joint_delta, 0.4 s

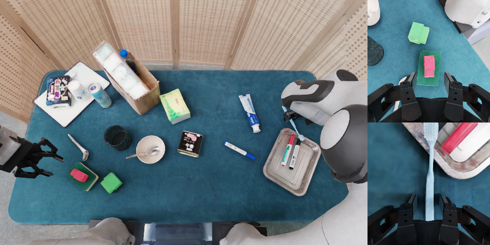R joints -17 31 -8 -121 9 152 87, 516 -499 21, 0 0 -100, -28 96 0, 38. L joints 4 -11 41 -150 -2 116 116, 238 442 154, -21 -41 -89, -89 45 1, 46. Camera 151 -4 855, 36 0 -93, 4 -100 2

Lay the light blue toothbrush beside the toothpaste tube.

R501491500491499499500501
